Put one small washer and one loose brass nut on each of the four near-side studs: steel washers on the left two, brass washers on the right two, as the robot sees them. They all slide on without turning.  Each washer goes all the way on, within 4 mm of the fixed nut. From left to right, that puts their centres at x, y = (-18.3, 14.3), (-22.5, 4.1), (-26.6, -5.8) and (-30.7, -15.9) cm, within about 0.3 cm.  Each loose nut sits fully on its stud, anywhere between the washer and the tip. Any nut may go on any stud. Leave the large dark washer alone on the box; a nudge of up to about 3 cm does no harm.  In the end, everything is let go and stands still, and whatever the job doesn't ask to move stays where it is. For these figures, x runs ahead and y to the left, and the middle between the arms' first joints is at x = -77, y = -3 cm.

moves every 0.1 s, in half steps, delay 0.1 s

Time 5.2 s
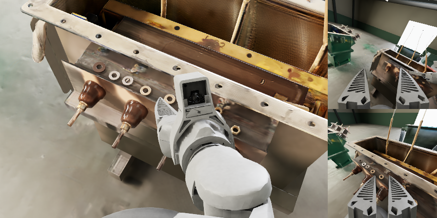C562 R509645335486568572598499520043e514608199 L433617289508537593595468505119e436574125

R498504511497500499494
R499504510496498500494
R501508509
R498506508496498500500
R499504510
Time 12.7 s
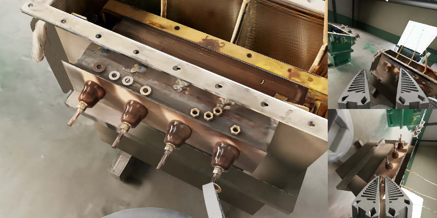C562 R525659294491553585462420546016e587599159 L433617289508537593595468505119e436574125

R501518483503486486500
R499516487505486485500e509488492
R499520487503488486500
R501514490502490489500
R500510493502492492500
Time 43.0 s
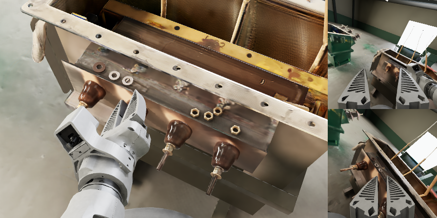C562 R487649340507553584581447527029e511607191 L433617289508537593595468505119e436574125

R487492535478508533500e484482572
R496490538480504532500
R491490534482500531500
R495492522489500519500
R495494518492500517500
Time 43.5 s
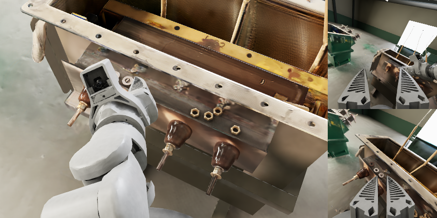C562 R486649348494567574592474530029e508603207 L433617289508537593595468505119e436574125

R493502514490498518500
R495502515492498517500e518500536
R496500512493498514500e519500530
R508500509494500506500
R499502506495498510500
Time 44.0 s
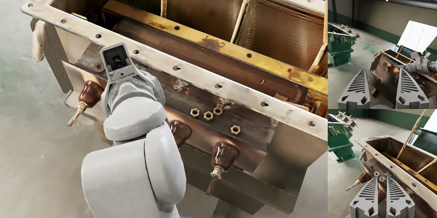C562 R485649351484570570594488533029e511602214 L433617289508537593595468505119e436574125

R496506505494496513500
R498504508494496513500
R496502509496498512500
R499500506
R496498500
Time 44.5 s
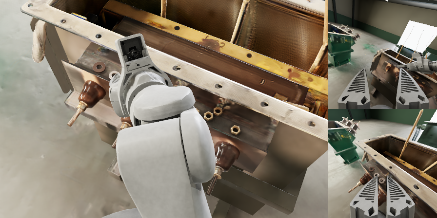C562 R485650353476571567594500534029e513602218 L433617289508537593595468505119e436574125

R494498499
R496500498
R496500498
R496500498
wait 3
R498508501e499500503
R496524505e498498501
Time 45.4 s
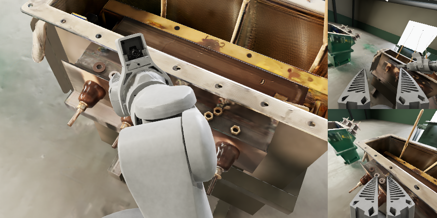C562 R484650353475570567594500535029e513602218 L433617289508537593595468505119e436574125

R500530507e497498499
R501520502e498498501
R502508499
R502504499
R502504499
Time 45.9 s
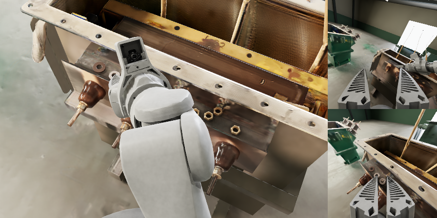C562 R483654354475570567594500535029e513602218 L433617289508537593595468505119e436574125

R503506498
R503504498
R502504499
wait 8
R502502499499500498495
R502502499499500498495
R501504497499500498494
R501504497499500498494
R501502497500500500494
R501502497500500500494
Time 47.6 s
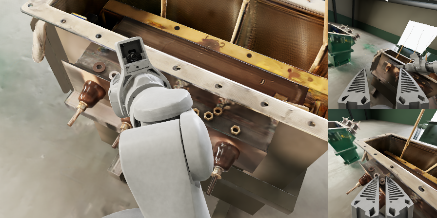C562 R484654354476570567594500535018e512601218 L433617289508537593595468505119e436574125

R501500497500500500494
R501498497500500500494
R501498497500500500495
R499500498500500500495
R499500498499498498507
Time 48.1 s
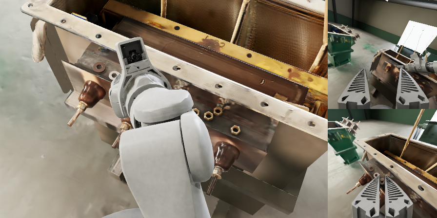C562 R484654354476570567594500534016e512602218 L433617289508537593595468505119e436574125

hold
hold
hold
hold
R500490500
R500482500
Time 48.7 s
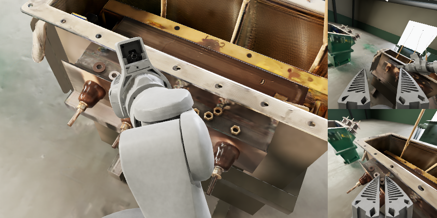C562 R484654354475571566594500535016e513602218 L433617289508537593595468505119e436574125

R498476494505494492500
R494472487512488485500
R500480481517482478500
R503490475516480473500
R506494472517478470500
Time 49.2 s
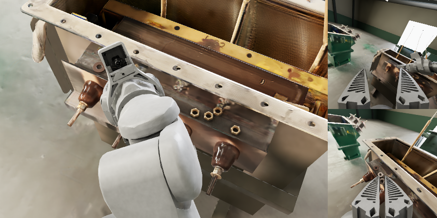C562 R481649349476569568588486545016e518606215 L433617289508537593595468505119e436574125

R504496473518478472500
R505498475516478473500
R503496475515476471500
R501494476517476470500
R505492478518476472500e554514484
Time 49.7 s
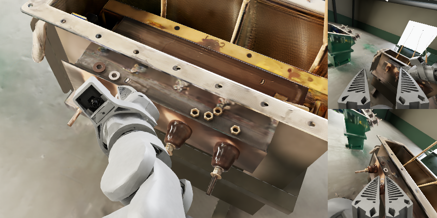C562 R480650339479566573568456559016e534613210 L433617289508537593595468505119e436574125

R503494479515476471500e550510485
R494498473515476471500
R496496474515476471500
R499496477514476470500
R502494480514476470500
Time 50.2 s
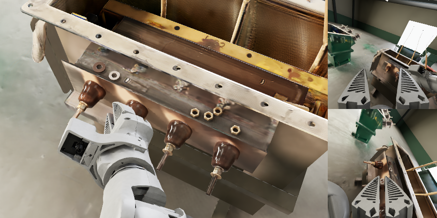C562 R479652332479563575543437565016e546615207 L433617289508537593595468505119e436574125

R504496481514476470500e536500494
R505496482514478470500e527500487
R490512466509476470500
R495510470511478469500
R500500481513478468500
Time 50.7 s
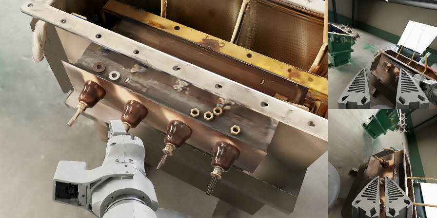C562 R479655323481561577506422562016e557614207 L433617289508537593595468505119e436574125

R500502481513480468500e515500490
R501504483515480467500e507504481
R494524468509480466500
R495522470509480466500
R497516481513480468500
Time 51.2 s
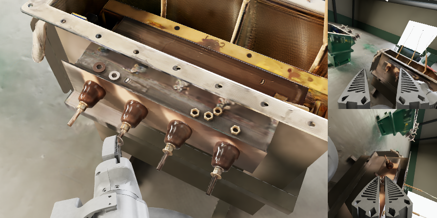C562 R479657317485558580476419554016e561613206 L433617289508537593595468505119e436574125

R498516485514482470500e509500492
R497512492509488480500e504502491
R495516492505490482500
R494516494507488481500
R492514495506490484500
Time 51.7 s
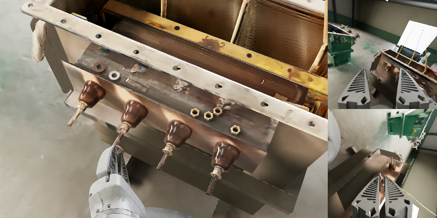C562 R479663313487554583451423542016e563613206 L433617289508537593595468505119e436574125

R494506502506492487500
R493504500504492491500
R494504502505492490500
R495504503507492486500e496502490
R493506504507490486500e495504492
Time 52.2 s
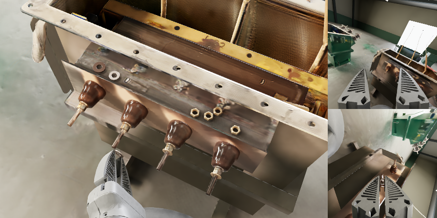C562 R479664313488552585443427536016e563613206 L433617289508537593595468505119e436574125

R493508500504492491500
R495500503504496495500
R497498502
R493498500
R492496498
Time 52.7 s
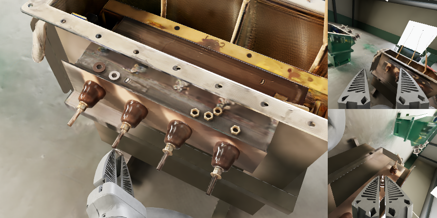C562 R479666314488550586437429533016e563613205 L433617289508537593595468505119e436574125

R492496498
R494498499
hold
hold
hold
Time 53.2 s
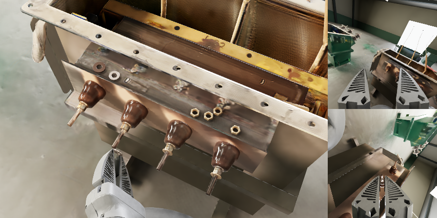C562 R479665314488550586437429532016e562614205 L433617289508537593595468505119e436574125

R492508503
R487516506
R492516503
R495516503
R494518506
R495516508
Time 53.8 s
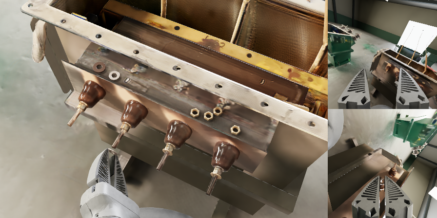C562 R475668315487549586436429530016e560614205 L433617289508537593595468505119e436574125

R499512506
R502510506
R503512508
R504510507
R507506507
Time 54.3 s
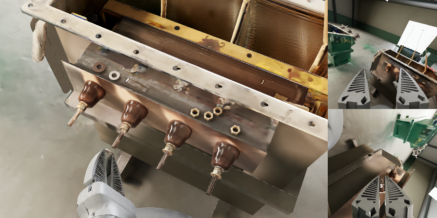C562 R474670316487549586436429530016e558614205 L433617289508537593595468505119e436574125

R508504509
R508504509
R509502511
R508502509
R507502507
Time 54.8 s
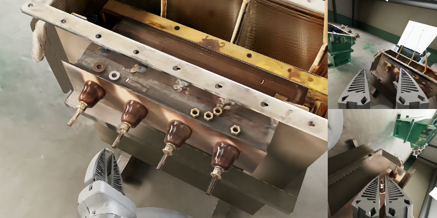C562 R474670316487549586437429531016e557614205 L433617289508537593595468505119e436574125

R509502506
R509502506
R507502507
R505500504
R504500502
hold
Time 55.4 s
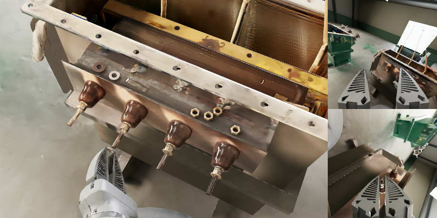C562 R475671317487549586437429531016e557614205 L433617289508537593595468505119e436574125

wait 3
R499502503
R500502504
R502500506
R503500508
R503500508
R503500508
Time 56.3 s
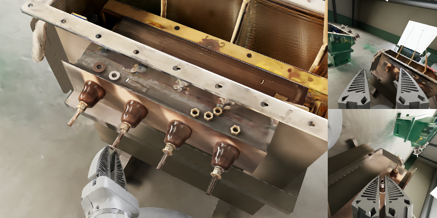C562 R476671319488550586437429532016e558614206 L433617289508537593595468505119e436574125

R500500504
hold
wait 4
R503500508
R507500515
R510500520
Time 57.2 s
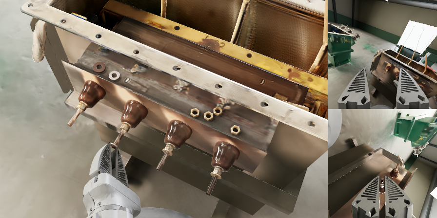C562 R476671321487550586437429532016e558614207 L433617289508537593595468505119e436574125

R511500521
R510500520
R509500518
R506500513
R505498511
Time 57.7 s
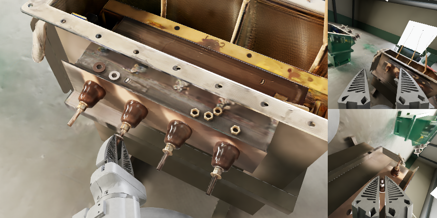C562 R478671325487549586437429532016e559613209 L433617289508537593595468505119e436574125

R505500511
R505500511
R504500510
R504498507
R504500507
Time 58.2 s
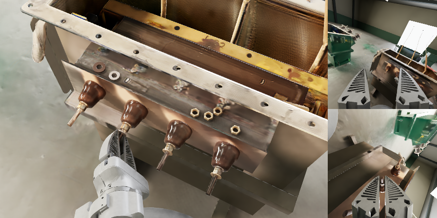C562 R480671327488550586437429532016e559613210 L433617289508537593595468505119e436574125

R502500506
hold
hold
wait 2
R499500498500500500514
R499500498500500500513
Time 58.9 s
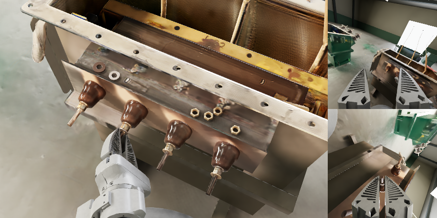C562 R480671328488549586437429532019e559613210 L433617289508537593595468505119e436574125

R500500500500500500508
hold
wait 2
R505492492
R510484486
R513480482
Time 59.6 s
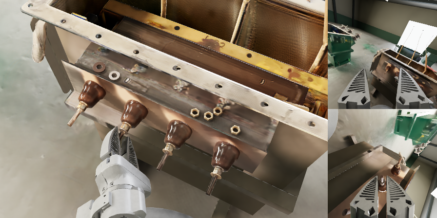C562 R481670327488550586437429532028e561613209 L433617289508537593595468505119e436574125

R513482482
R511482481502504511500
R511480481504508521500
R508480483503512531500
R505480485504514536500
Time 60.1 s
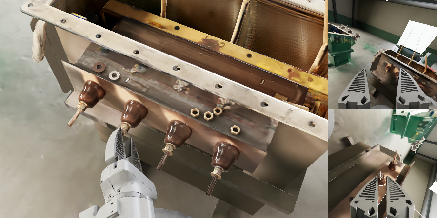C562 R483664324485545588449421532028e564613205 L433617289508537593595468505119e436574125

R498478489505516535500
R494480494505516535500
R487480499504518536500
R489482502503520534500
R485484507502522532500
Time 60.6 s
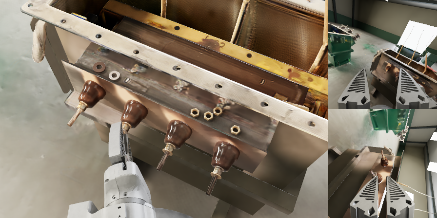C562 R481657325486536592481407533028e556616196 L433617289508537593595468505119e436574125

R485486510502522532500
R484488512500522533500e418504460
R486490511497524533500e413500461
R478496507493522533500
R480492513493522533500
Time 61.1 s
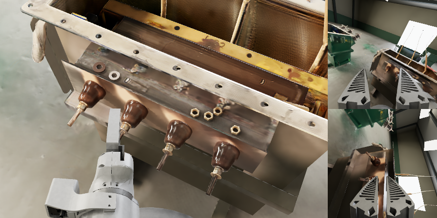C562 R478652330495533594515407533028e538616190 L433617289508537593595468505119e436574125

R489490519492524531500
R489492519489522531500
R491490520486522530500e422474500
R492490521486522530500e423472506
R487492520484518531500
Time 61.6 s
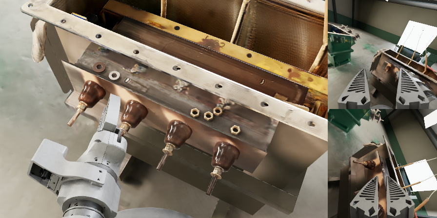C562 R477650336504541591544417535028e521612191 L433617289508537593595468505119e436574125

R492494524483518532500
R496492527483516532500
R493492526483514532500
R497492528483514532500
R497490528483512532500
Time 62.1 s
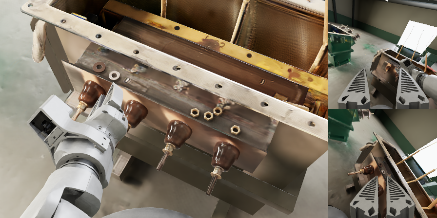C562 R477649344502557582572442538028e508605199 L433617289508537593595468505119e436574125

R497492528483510532500
R497492528484510534500
R497492528484510534500e501486554
R497494525485508533500e510490553
R512490523492506517500
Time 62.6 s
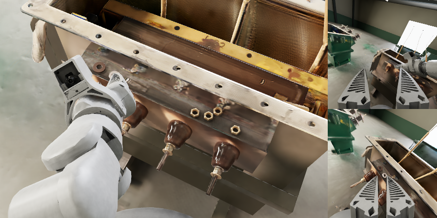C562 R476649350490568573589473538028e505600210 L433617289508537593595468505119e436574125

R504494517494502516500
R497500514491502520500
R500500514493504519500
R495500510494502516500
R495500510494502513500e515500524
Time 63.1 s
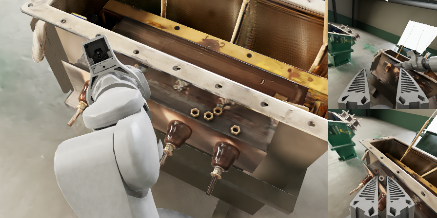C562 R478650354482570569593489536028e506598217 L433617289508537593595468505119e436574125

R495500510494502513500e520502523
R510504512495504510500
R505504508496502509500
hold
hold
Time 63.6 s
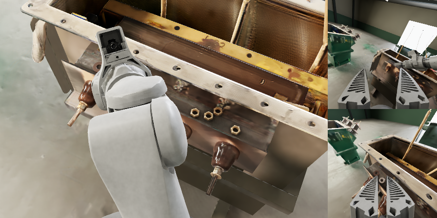C562 R477650356476571566594499535028e508597221 L433617289508537593595468505119e436574125

hold
hold
R498508504e501498502
R496526509e500498504
R498530511e499498503
R500516504e499498503
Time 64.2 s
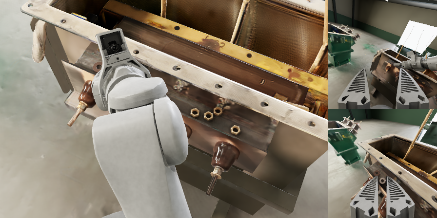C562 R476653358475570567594500535028e508597221 L433617289508537593595468505119e436574125

R502508499
R501506497
R502504499
R502504499
R501504497
R502504496
R502506496
R501504497
hold
R502504499
R502504499
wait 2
R501502497498500501495
R501502497498500501495
R502504499500500500494
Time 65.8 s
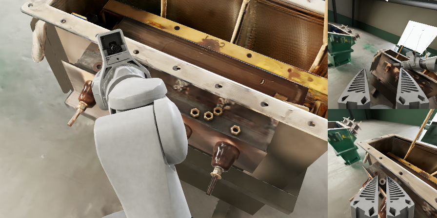C562 R476654358475570567594500535025e508597221 L433617289508537593595468505119e436574125

R501504497500500500494
R499502498500500500494
R499502498499500498494
R499502498499500498494
R501502497500500500495
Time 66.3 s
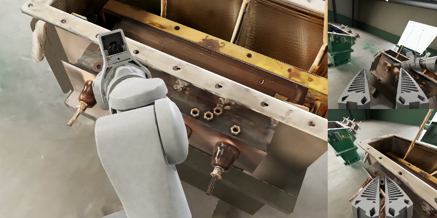C562 R476654358475570567594500535016e508597221 L433617289508537593595468505119e436574125

R501504497500500500495
R499502498500500500507
hold
hold
hold
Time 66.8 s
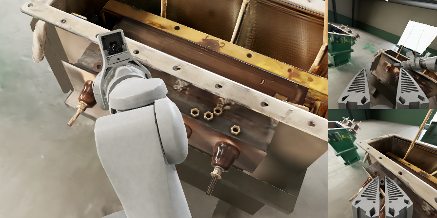C562 R476654358475570567594500535016e508597221 L433617289508537593595468505119e436574125

R502502499500500500514
R502502499500500500513
R502502499499500498509
hold
hold
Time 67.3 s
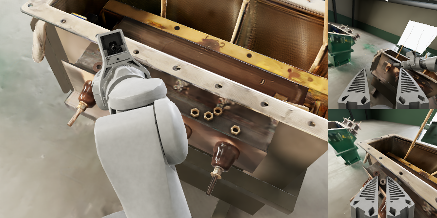C562 R476654358475570567594500535027e508597221 L433617289508537593595468505119e436574125

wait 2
R503496498
R503490498
R503486498
R501484497e516508506
R502482496e519512504
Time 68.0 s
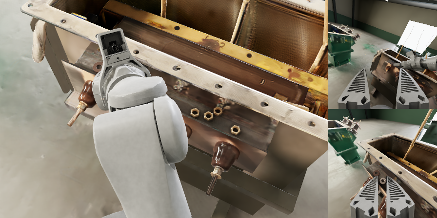C562 R475653356475572565594501535028e509597221 L433617289508537593595468505119e436574125

R511480502
R505484504
R499488506
R498490504
R496490505
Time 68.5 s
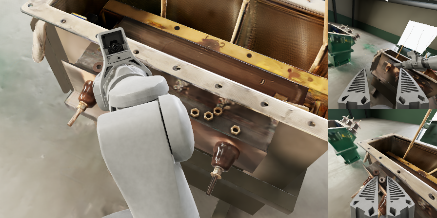C562 R477652356476572566594500535028e510598222 L433617289508537593595468505119e436574125

R496490505
R496490505
R498492504
R499494503
hold
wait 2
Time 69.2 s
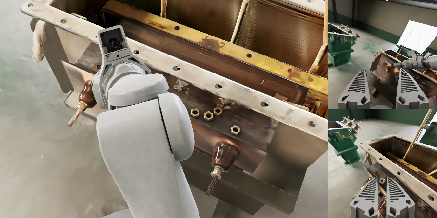C562 R477650357476571566594500535028e510598222 L433617289508537593595468505119e436574125

hold
R499504503501504502500e495498496
R498516508501514502500e482492490
R497528507500520500500e472484489
R496528500498518501500e475486490
R496516498498508501500e488492496
R501508497
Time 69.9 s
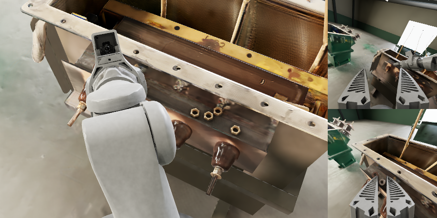C562 R476653358483570569597499524028e506596220 L433617289508537593595468505119e436574125

R503506498
R504506500
R504506500
R504506500
R504506500
R504504500
R503504498
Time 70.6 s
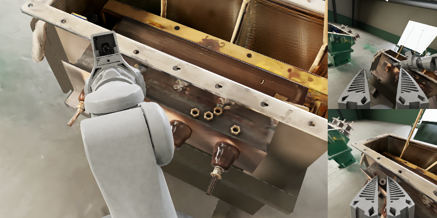C562 R476654358484570569597499524028e506596220 L433617289508537593595468505119e436574125

R502504499
hold
R502504499
R502504499
R503504498
R503504498
R502502499
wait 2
R502502499498500501495
R502502499498500501495
R502502499500500500494
R499504498500500500494
R498502497500500500494
